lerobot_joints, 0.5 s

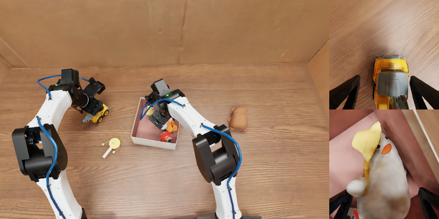R joints 26 127 99 -48 1 -21, 439 -38 63, 23 11 -97, 73 -68 10, 89. L joints 6 127 99 -45 13 39, 493 267 71, 30 -20 -93, -57 -82 0, 67. Camera 51 -33 903, 44 -1 -90, -2 -100 0
{"right_j1.pos": 25.9, "right_j2.pos": 126.6, "right_j3.pos": 98.7, "right_j4.pos": -47.5, "right_j5.pos": 0.6, "right_j6.pos": -21.2, "right_grip.pos": 96, "left_j1.pos": 6.1, "left_j2.pos": 126.7, "left_j3.pos": 99.1, "left_j4.pos": -45.5, "left_j5.pos": 13.1, "left_j6.pos": 39.2, "left_grip.pos": 73}

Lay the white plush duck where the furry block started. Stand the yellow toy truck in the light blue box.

{"right_j1.pos": 25.9, "right_j2.pos": 126.7, "right_j3.pos": 97.1, "right_j4.pos": -47.9, "right_j5.pos": 0.4, "right_j6.pos": -21.2, "right_grip.pos": 89, "left_j1.pos": 5.3, "left_j2.pos": 127.5, "left_j3.pos": 98.1, "left_j4.pos": -45.1, "left_j5.pos": 12.1, "left_j6.pos": 38.6, "left_grip.pos": 67}
